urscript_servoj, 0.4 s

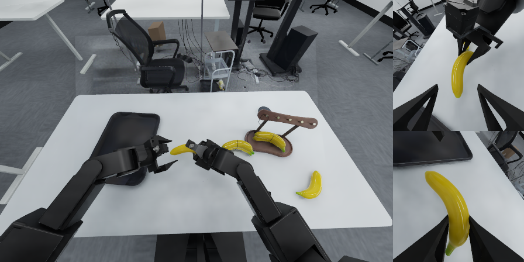R joints 5 5 27 -108 11 35 50, 419 20 120, 51 48 -71, 84 -47 28, 34. L joints -8 -33 -14 116 12 -46 -29, 394 118 171, 42 -69 -59, -91 -30 -29, 75. Torso joints 20. Base. Camera 217 23 626, 51 0 -86, -1 -100 0
servoj([0.0931, 0.0829, 0.4666, -1.8870, 0.1851, 0.6115, 0.8790]) # right
rq_move(168) # right
servoj([-0.1404, -0.5833, -0.2490, 2.0193, 0.2096, -0.8086, -0.5128]) # left
rq_move(63) # left
set_torso([0.020])
set_base([0.000, 0.000, 0.0000])

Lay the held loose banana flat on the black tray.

servoj([0.0978, 0.0805, 0.4666, -1.8867, 0.1851, 0.6115, 0.8778]) # right
rq_move(255) # right
servoj([-0.1404, -0.5845, -0.2491, 2.0134, 0.2087, -0.8088, -0.5125]) # left
rq_move(60) # left
set_base([0.000, 0.000, 0.0002])
